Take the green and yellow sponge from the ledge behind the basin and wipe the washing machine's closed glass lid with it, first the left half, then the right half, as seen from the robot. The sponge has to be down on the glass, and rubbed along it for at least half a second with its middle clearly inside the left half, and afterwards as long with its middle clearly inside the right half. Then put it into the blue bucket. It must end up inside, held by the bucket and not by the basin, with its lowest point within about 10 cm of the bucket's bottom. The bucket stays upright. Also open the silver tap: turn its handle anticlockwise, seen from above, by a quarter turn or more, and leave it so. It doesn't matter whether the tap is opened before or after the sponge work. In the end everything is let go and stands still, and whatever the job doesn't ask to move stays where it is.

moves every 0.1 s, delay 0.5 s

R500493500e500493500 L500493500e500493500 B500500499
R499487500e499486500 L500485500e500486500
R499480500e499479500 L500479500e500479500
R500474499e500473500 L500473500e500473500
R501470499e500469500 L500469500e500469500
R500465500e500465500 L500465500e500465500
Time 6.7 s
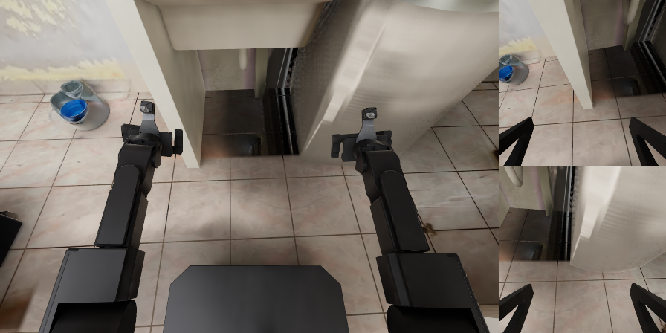C560 R574631350509554584599486498100e579607232 L435629353490552585598517501100e429607235

R499461500e499462500 L499461500e500461500
R499457501e499458500 L501458501e500458500
R499457501e499454500 L500458501e500454500
R500457501e499450500 L499458501e501450499
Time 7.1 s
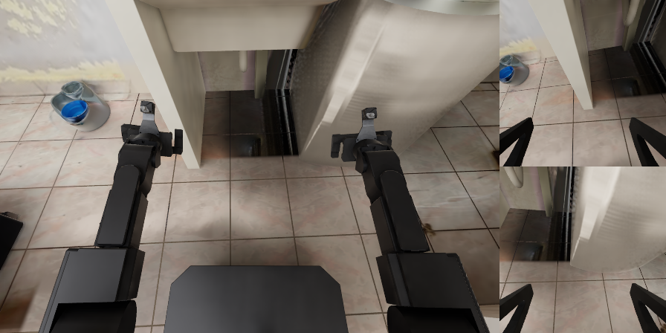C560 R574632350509554584599486498100e579607232 L435629353490552585598517501100e429607235

R500457501e498446499 L498457502e502446499
R500457501e497442499 L499457502e503442499
R500457501e496439499 L499456503e504439499
R500456502e495435499 L499455503e506435499
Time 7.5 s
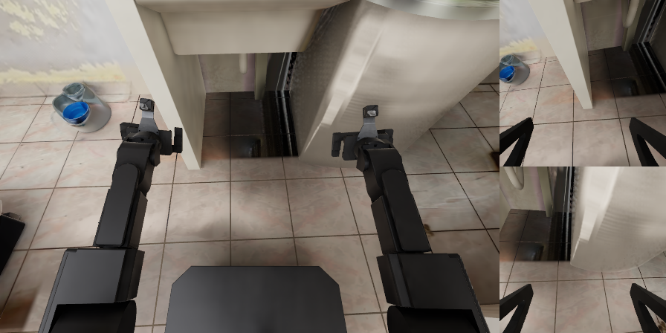C560 R574629349510555583599486498100e580607232 L435626352490553584599517501100e429607235

R499463502e493439499 L499461504e507439499
R499469503e491442499 L499468504e508442498
R499467502e491438499 L499468503e508438498
R500471502e491441498 L499471502e508441498
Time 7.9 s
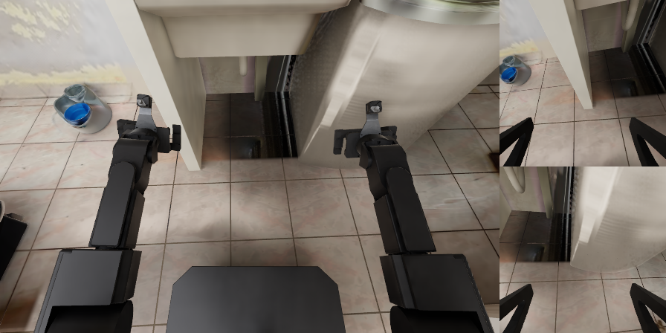C560 R574626349510555583599486498100e581607232 L435623351490554584599517501100e428607235

R499467502e491437498 L499466502e508437498
R500470502e491440498 L499470502e508440498
R499466502e491436498 L499466502e508436498
R500469502e491439498 L499469502e509439498
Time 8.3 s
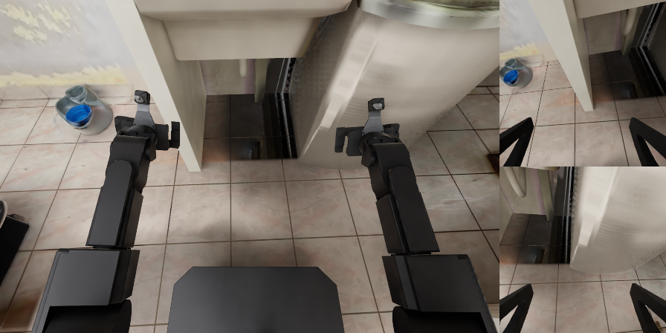C560 R574624349510554583599486498100e582607232 L435621352490553584599517501100e427606235

R499471502e491442498 L499472503e509442497
R500467502e491438498 L498468502e509438497
R500471502e491441498 L498471502e509441498
R500467502e491437498 L498467502e509437498
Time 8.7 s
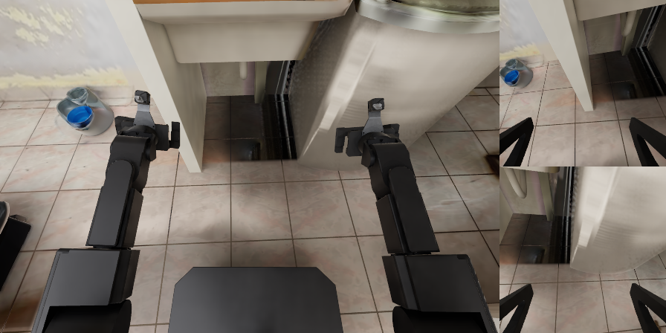C560 R574624349510555583599486498100e582607232 L435621352490553584599517501100e427606235

R500470502e491440498 L498470502e509440498
R500465502e491436498 L498466502e509436498
R500469502e491439498 L498469502e509439498
R500471503e491442498 L498472503e509442497
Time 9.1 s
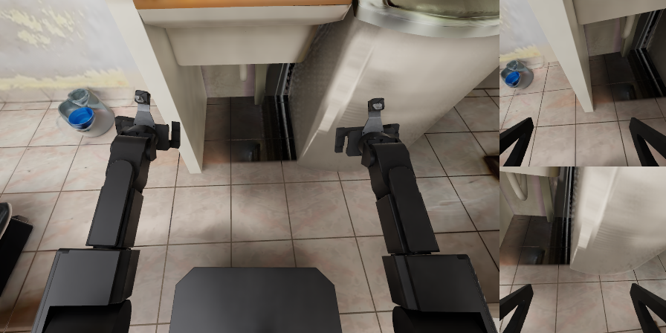C560 R574624349510555583599486498100e582607232 L435621352490553584599517501100e427606235

R500468502e491438498 L498468502e509438498
R500471502e491441498 L498471502e509441498
R500467502e491437498 L498467502e509437497
R500470502e491440498 L498470502e509440498
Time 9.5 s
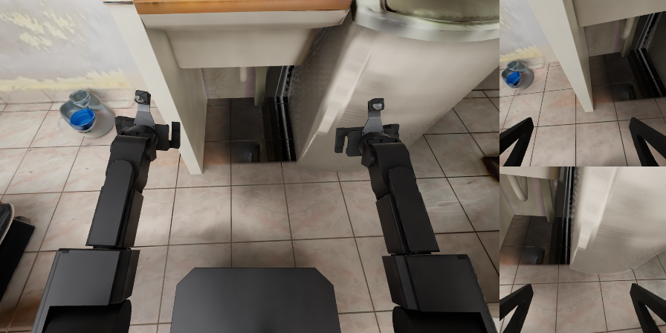C560 R574624349510555583599486498100e582607232 L435621352490553584599517500100e427606235

R500466502e491436498 L498466502e509436498
R500469502e491439498 L498469502e509439497
R500471502e491442498 L498472503e509442497
R500468502e491438498 L498468502e509438498
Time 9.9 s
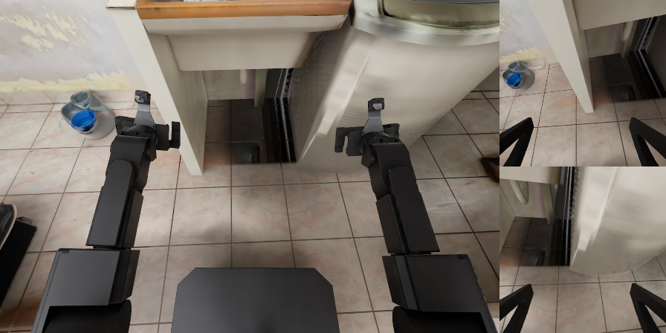C560 R574624349510554583599486498100e582607232 L435621352490553584599517500100e427606235

R500471502e491441498 L498471502e509441498
R500467502e491437498 L498467502e509437498
R500470502e491440498 L498470502e509440498
R500466502e491436498 L498466502e509436498
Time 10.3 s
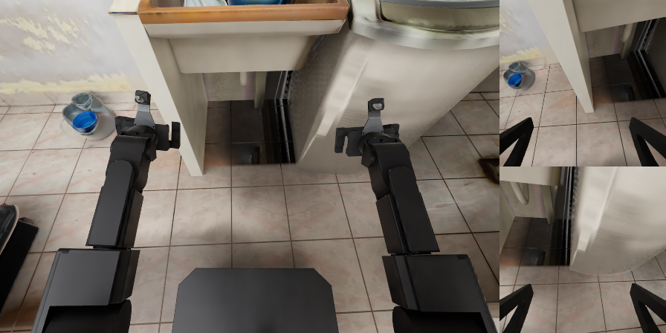C560 R574624349510555583599486498100e582607232 L436621352490553584599517500100e427606235

R500469502e491439498 L498469502e509439497
R500471503e491442499 L498472503e509442497
R500468502e491438498 L498468502e509438498
R500471502e491441498 L498471502e509441498
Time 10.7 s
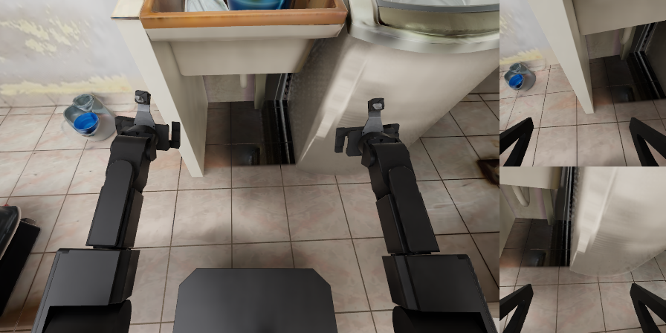C560 R574624349510555583599486498100e582607232 L435621352490553584599517500100e427606235

R500467502e491437498 L498466502e509437498
R500470502e491440498 L498470502e509440497
R500466502e491436498 L498466503e509436498
R500469502e491439498 L498469502e509439498
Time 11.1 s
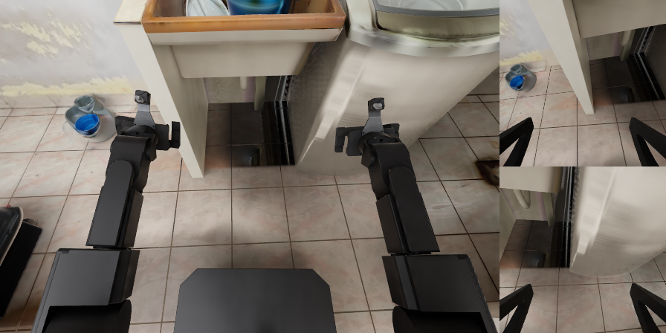C560 R574624349510554583599486498100e582607232 L436621352490553584599517500100e427606235

R500471503e491442498 L498472503e509442498
R500468502e491438498 L498468502e509438498
R500471502e491441498 L498471502e509441498
R500467502e491437498 L498467502e509437497
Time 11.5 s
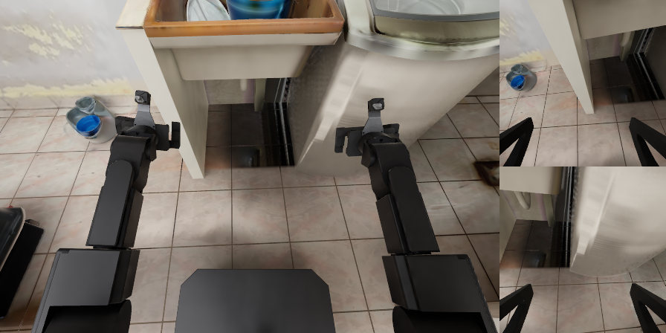C560 R574624349510555583599486498100e582607232 L435621352490553584599517500100e427606235

R500470502e491440498 L498470502e509440497
R500466502e491436498 L498466502e509436497
R500469502e491439498 L498469502e509439497
R500471503e491442498 L498472503e509442498
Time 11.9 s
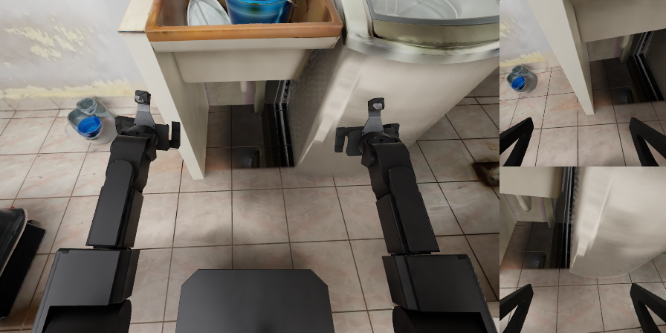C560 R574624349510554583599486498100e582607232 L435621352490553584599517500100e427606235

R500468502e491438498 L498468502e509438498
R500471502e491441498 L498471502e509441498
R500467502e491437498 L498466502e509437498
R500470502e491440498 L498470502e509440498
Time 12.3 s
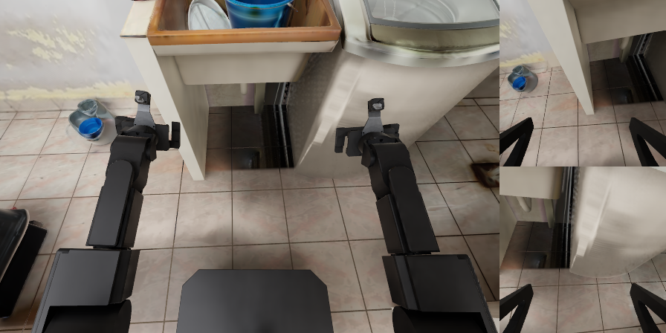C560 R574624349510555583599486498100e582607232 L435621352490553584599517500100e427606235

R500466502e491436498 L498466502e509436497
R500469502e491439498 L498469502e509439497
R499472502e491442498 L498472503e509442497
R500468502e491438498 L498468502e509438497
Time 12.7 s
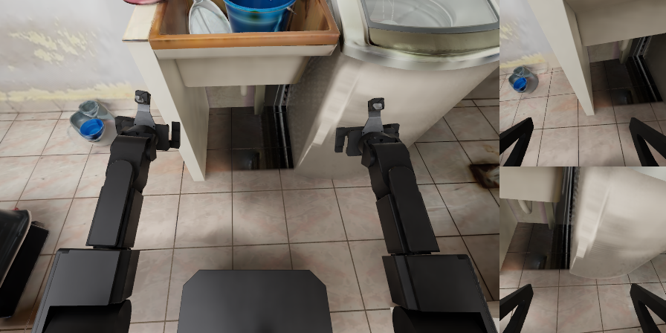C560 R574624349510554583599486498100e582607232 L435621352490553584599517500100e427606235

R500471501e491441498 L498471502e509441498
R500471502e491441498 L498470502e509441498
R500475502e491444499 L498474502e509444498
R500477502e491447498 L499477502e509447498
